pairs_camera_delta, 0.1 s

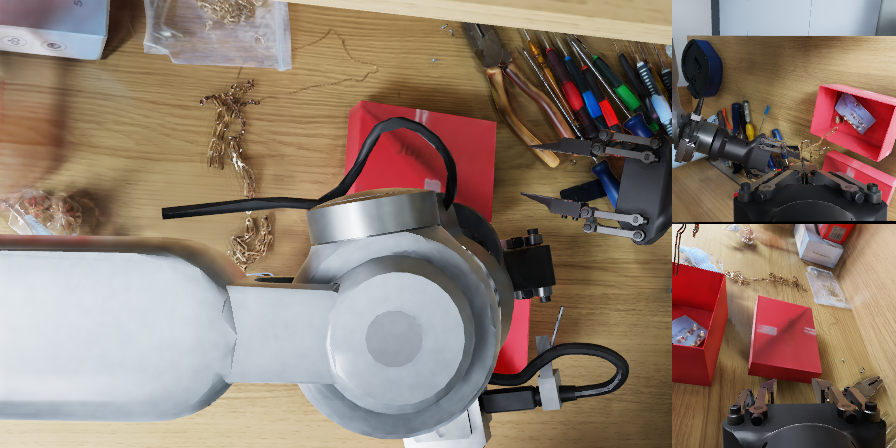R 179 -46 908, -83 -18 53, 16 -98 -8, 42. L 123 28 712, 37 -3 93, -91 18 37, 3. Camera 859, 26 -21 -94

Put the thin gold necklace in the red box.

R: rotation rx=+0.0 ry=+0.1 rz=-0.1 grip=+1 | L: position x=+9 y=+24 z=+16 rotation rx=-2.9 ry=-0.6 rz=-2.9 grip=-3
